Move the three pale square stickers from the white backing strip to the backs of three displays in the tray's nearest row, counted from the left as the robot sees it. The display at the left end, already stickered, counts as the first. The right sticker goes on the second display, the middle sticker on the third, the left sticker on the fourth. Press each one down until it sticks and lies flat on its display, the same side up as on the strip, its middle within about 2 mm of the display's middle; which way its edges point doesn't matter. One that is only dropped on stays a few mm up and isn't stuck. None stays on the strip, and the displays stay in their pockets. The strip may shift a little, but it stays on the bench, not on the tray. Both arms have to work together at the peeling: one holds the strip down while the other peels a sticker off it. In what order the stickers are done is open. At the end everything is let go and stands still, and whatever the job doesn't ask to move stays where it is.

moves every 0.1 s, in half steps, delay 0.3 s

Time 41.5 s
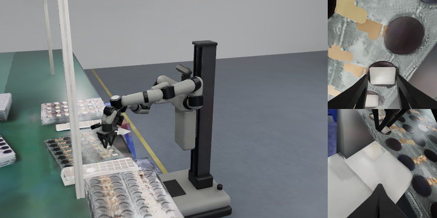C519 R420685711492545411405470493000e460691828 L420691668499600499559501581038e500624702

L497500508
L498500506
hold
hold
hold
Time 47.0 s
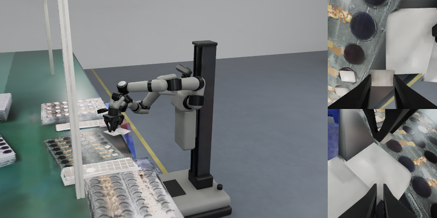C519 R421683711492545411405470493008e460690828 L422678690489599493559512579028e509613703

R503488520500500500516 L478514501504504495490
R506482525500498500516 L481518493504502495490
R505482527500498500510e497484527 L483520483504500495490
R504498518e497484520 L489516496
R499492515502502501516 L494514504
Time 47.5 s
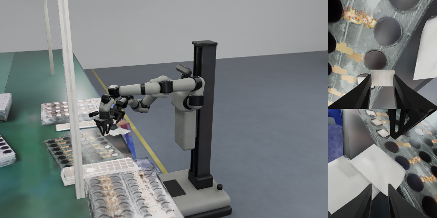C519 R422678716492544411405469493025e460689831 L414680683498600498561503579028e498618710

R497484514501502503516 L498514506
R499484515499502502509 L501514503
R499490515 L503516499
R502492513e498486516 L505514493
R501494515e497482520 L506514489
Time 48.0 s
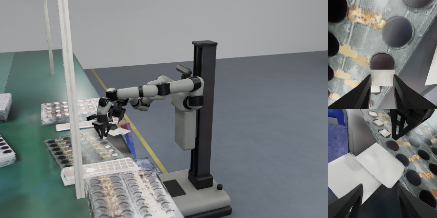C519 R423676720493545411405470492044e460687835 L413683681500600499561501579028e494622711

R498492512 L504512495
R498490506 L501506496
R499494502
R497496501
R499496502
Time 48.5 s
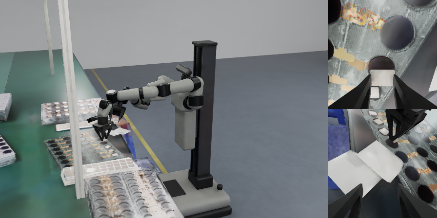C519 R423675723493545411404471493045e460685838 L413686681500600499562501579028e495622710

R500496500
hold
hold
hold
hold
hold
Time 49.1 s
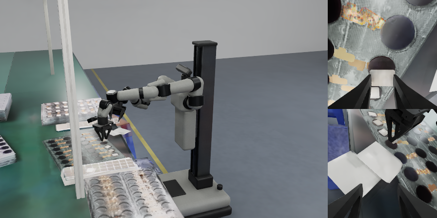C519 R423674723492545411405470493045e460685838 L413686680499600499562501579028e495623709

L500510500
L498518499
L500516500
L499514502
L500514500
L500516500
L502516501
L500512500
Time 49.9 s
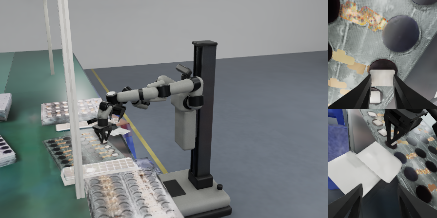C519 R423674723492545411405470493045e460684839 L413689680499600499562501579028e495624709

L500508500
L503508499
L502504501501500498514
L502502501501500498510
L501502503501500498508
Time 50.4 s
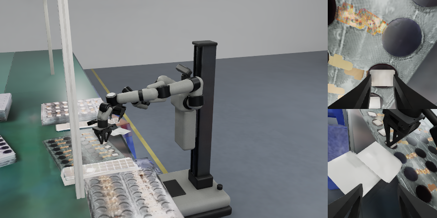C519 R423674723492545411405470493045e460684839 L413691680499600499562501579028e495624709

hold
hold
hold
L502484501500500500506
L503466499500500500506
L505444498500500500526
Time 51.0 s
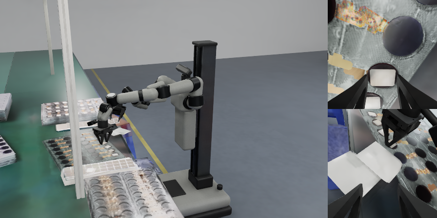C519 R423674723492545411405470493045e460684839 L413691680499600500561501579038e495625708

L505428493499500502524
L505422493499502502538
L508422490497502501526
L505450493497500501514
L500480500
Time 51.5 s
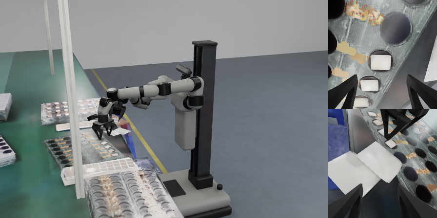C519 R423674723492545411405470493045e460684839 L414681680500600501561500579070e496621710

hold
L499504502
hold
hold
hold
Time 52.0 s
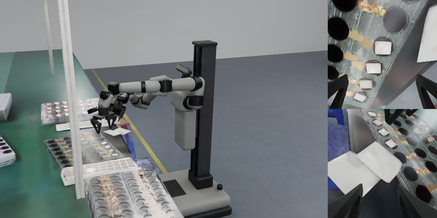C519 R423674723492545411405470493045e460684839 L415672679499600499561501579089e497617712

hold
hold
hold
hold
hold
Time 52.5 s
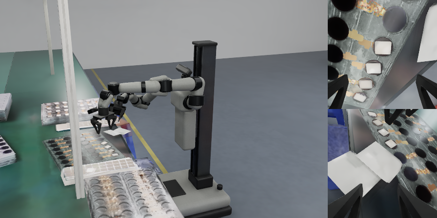C519 R423674723492545411405470493045e460684839 L415672678499600499561501579089e497617712

hold
hold
hold
hold
hold
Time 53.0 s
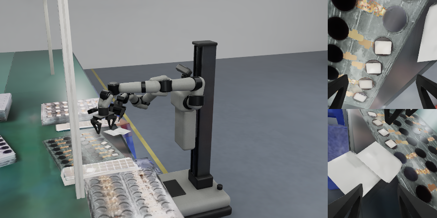C519 R423674723492545411405470493045e460684839 L415672678499600499561501579089e497617712

hold
hold
hold
hold
hold
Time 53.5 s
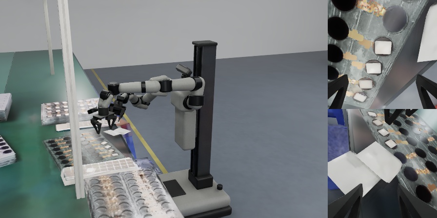C519 R423674723492545411405470493045e460684839 L415672678499600499561501579089e497617712

done
